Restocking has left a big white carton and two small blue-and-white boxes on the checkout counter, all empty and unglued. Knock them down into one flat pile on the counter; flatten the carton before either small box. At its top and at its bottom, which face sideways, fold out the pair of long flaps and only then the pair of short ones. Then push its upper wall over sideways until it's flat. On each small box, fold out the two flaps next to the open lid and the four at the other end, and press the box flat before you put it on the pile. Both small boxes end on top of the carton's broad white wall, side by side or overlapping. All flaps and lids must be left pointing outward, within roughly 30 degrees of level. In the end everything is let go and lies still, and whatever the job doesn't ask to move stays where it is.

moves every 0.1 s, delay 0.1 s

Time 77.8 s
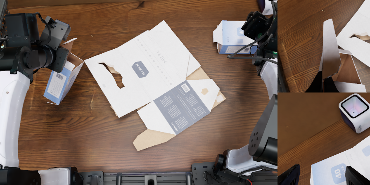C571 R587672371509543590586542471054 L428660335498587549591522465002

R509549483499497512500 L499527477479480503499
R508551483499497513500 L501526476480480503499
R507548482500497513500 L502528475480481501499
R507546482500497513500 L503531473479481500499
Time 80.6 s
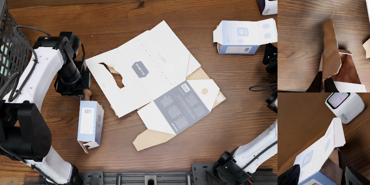C571 R605696356491517598571570495054 L436695312502597477600500510002

R501507498 L499502497
R500504499 L499500498
R500503499
R500502499
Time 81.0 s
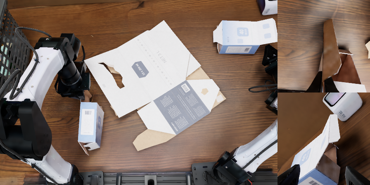C571 R605697356491517598569572494054 L436696311502597477599500511002

hold
hold
hold
hold
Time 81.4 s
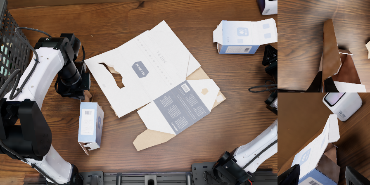C571 R605697356491517598569572494054 L436696311502597476599500511002

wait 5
R499498513500500499500 L500495503501501499540
R497494528 L500490505502500499540
R499491536501501498500 L500487509503501499540
R495488537 L500477514505501500519
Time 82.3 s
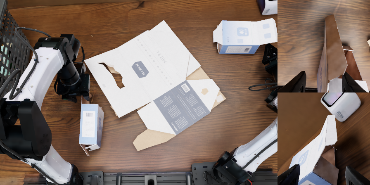C571 R605696362492517598570571494054 L435694309502596473599501511054

R495492530 L500469518506501500510
R496495525 L500468519506501500500
R496496522 L500472518506501500500
R495495519 L500478516505501500500
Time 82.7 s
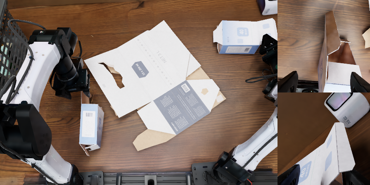C571 R605696367492517598571571494054 L435686311502597474599501511060

R495495517 L500481514505501500500
R496495515 L500485513505501500500
R496496510 L500491511504501499500
R495498505500499500500 L500496509504501499500
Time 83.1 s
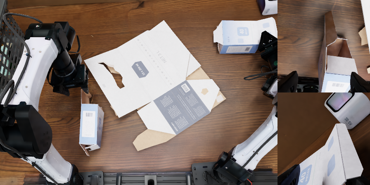C571 R604696370493517598570571493054 L435683312502597474599501512060

R494500503500498501500 L500499508503501499500
R493502500 L501500507
R493503499 L501502506
R493503499 L501502506
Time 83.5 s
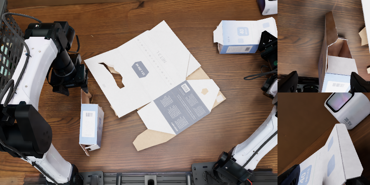C571 R604696369493516598570571493054 L435683312502597474599501512060

R494503500 L500501505
R494503500 L500500505
R494502501 L501500505
R494502501 L501500505
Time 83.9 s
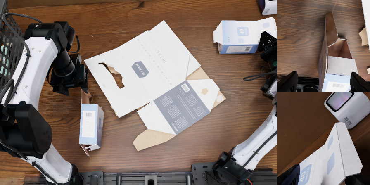C571 R604697369493517598570571493054 L435683313502597474599501512060

R495501501 L501500505
R495501501 L500500504
R495501501 L500500502
R496501501
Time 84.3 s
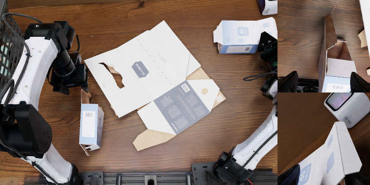C571 R604697369493517598570571493054 L435684313502597476599500511060

R497500501
hold
hold
hold
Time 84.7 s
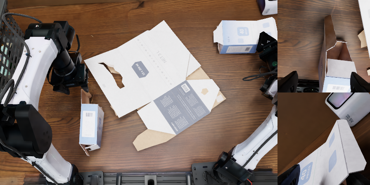C571 R603697369492517598570571494054 L435684314502597476599500510060

hold
R501496505501500499460 L510498500506504498500
R502491510502501498460 L521496501512509495500
R502490513502501498467 L529490499517513493500
R504488515503501497486 L535484497520515491500
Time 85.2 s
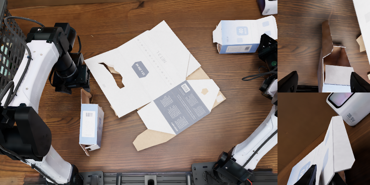C571 R601697370491517598570571495002 L438685315504599486600497505060

R504490507501502498500 L536484496521516490500
R503493499499503500500 L536487495519516490500
R500479494498502495500 L532489495516514491500
R497462491499502490499 L529490495514513492500
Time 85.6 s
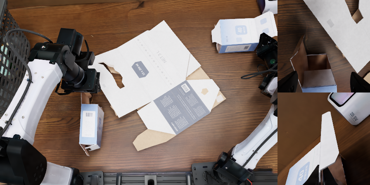C571 R600698370490522597568572491002 L449682315513599510598488486060

R496441491502501483499 L526491495513512493500
R499447495504501483499 L520492495508509495500
R500448496503500482499 L519492495508509495500
R500451495500501482499 L521492497510509494500
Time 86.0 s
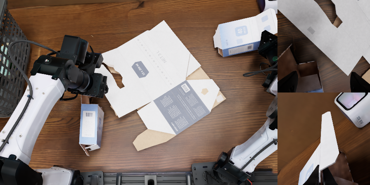C571 R598688368491524597575566490002 L454681315518597518596486477060

R499442495501500479499 L524491496512511494500
R501441500505499480499 L520491495509509495500
R502436502505499478499 L519492495509509495500
R502435501503500478499 L521493496511509494500
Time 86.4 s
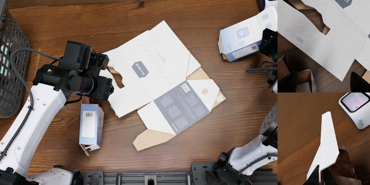C571 R596680365492532594581557488002 L459680315525593527594485468060

R500428499502499476499 L524493495512511494500
R500422495500499475499 L528492494514513493500
R501422490497499476499 L530492495515514492500
R503435492501500479499 L523493493511511494500
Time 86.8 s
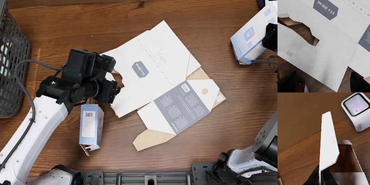C571 R593668362494545589588545484002 L466679316534585539588485456060

R509439487498502483499 L524493493511512494500
R512449477490504489499 L528493495514513493500
R513453474486504491499 L533492494517516492500
R514450476488504490499 L534493491517516492500
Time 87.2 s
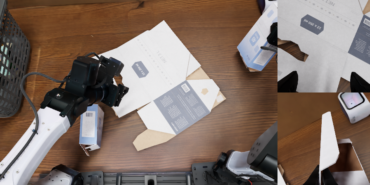C571 R592661355495562579589538476002 L473678316545575548582488444060

R516461476488504490499 L534493491517517493500
R518475476486504492499 L533494491516517493500
R519491477483504494499 L533501492515517494500
R519503479480504495499 L534508491513517495500
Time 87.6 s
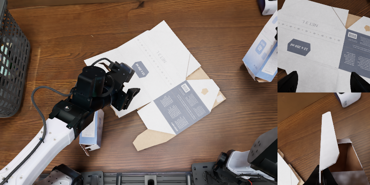C571 R592655347496577564589531467002 L483677317558560555571495430060

R518509480480504496499 L534508490513517495500
R517509480480503496499 L533507491513517495500
R515510481481503496499 L533504491514517495500
R514512482482502496499 L534503490515517495500
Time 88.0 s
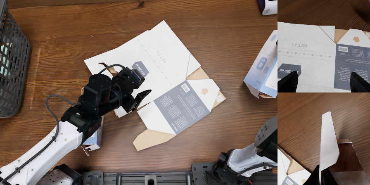C571 R593663339495592540587524457002 L493677317571543556560505420060

R513516482481502497499 L534504489515517495500
R513519482480502497499 L533505489515517495500
R513523484480502498499 L533505489515517496500
R511526486480502498499 L533505488515518496500
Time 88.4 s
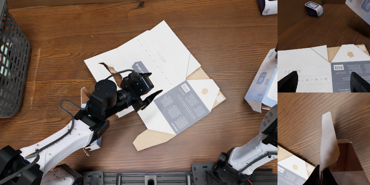C571 R595673333491598516585515450002 L503675317582525552549518415060

R510529488480503499499 L522506491509513498500
R509529490481503499499 L511508493503508501500
R509518493487503498499 L505504495501504501500
R508513495491503498499 L504501496501503500500
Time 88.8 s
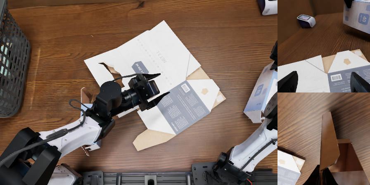C571 R595686329487599493584507446002 L507676316586520547542524412060

R507509496494502498499 L504501496
R506510495494502499499 L505502495
R505511495494502500499 L505503495
R504510494495502500499 L504503496
